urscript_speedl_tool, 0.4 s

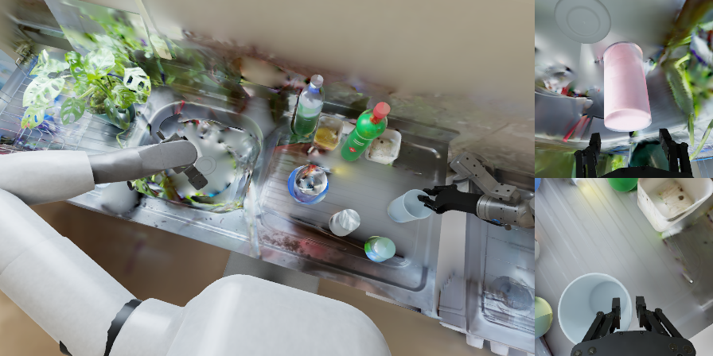R 436 694 177, -41 83 38, 72 3 69, 19. L -306 756 346, -37 83 42, -74 0 -67, 71. Camera 923, 0 95 31, 100 0 0

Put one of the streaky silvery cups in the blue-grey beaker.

speedl(in_tool([0.006, -0.001, -0.010, 0.01, 0.01, 0.00]), a=5) # right
rq_move(255) # right
speedl(in_tool([0.000, 0.000, 0.000, 0.00, 0.00, 0.00]), a=5) # left
rq_move(0) # left
